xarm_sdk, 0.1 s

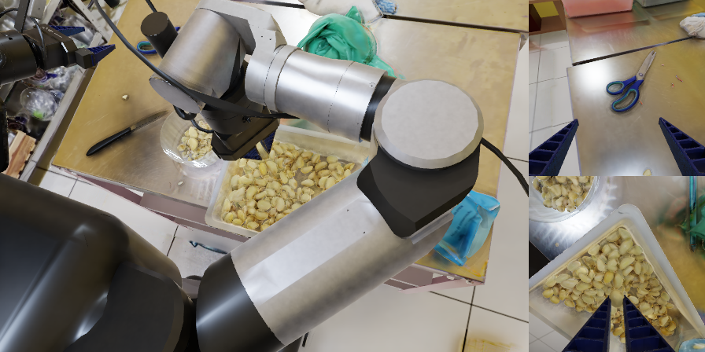R 290 -138 111, 0 0 -100, 86 -52 0, 16. L 440 311 126, 79 -23 -57, -27 -96 3, 103. Camera 89 -343 743, 24 27 -93, 34 -92 -19
right.set_servo_cartesian([290.0, -138.0, 110.8, -180.0, 0.1, 58.8])
right.set_gripper_position(133)
left.set_servo_cartesian([440.1, 311.5, 126.4, 177.5, -55.5, -13.3])
left.set_gripper_position(850)

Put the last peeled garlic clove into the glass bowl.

right.set_servo_cartesian([292.6, -78.7, 112.9, -180.1, 0.1, 61.9])
right.set_gripper_position(0)
